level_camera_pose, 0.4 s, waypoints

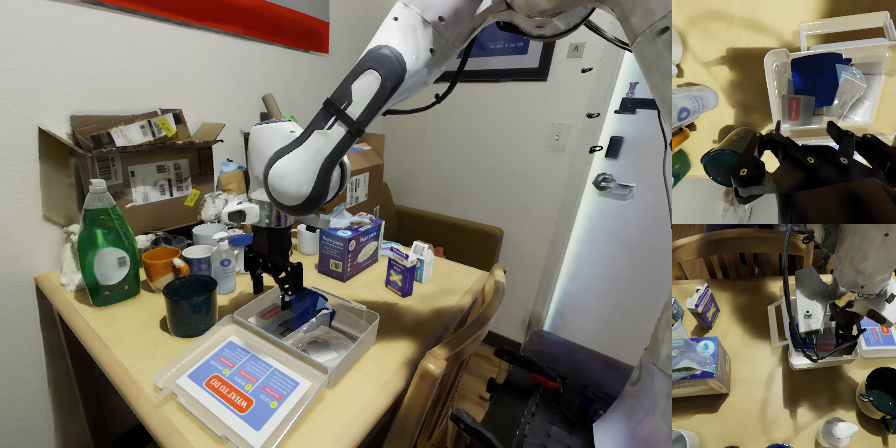R -111 372 589, -2 100 -1, 77 0 -64, 83. Camera 451, 2 32 95, 100 -5 0
R472593397498600499577500436083

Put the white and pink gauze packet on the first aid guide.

R472606399499600501578502438083
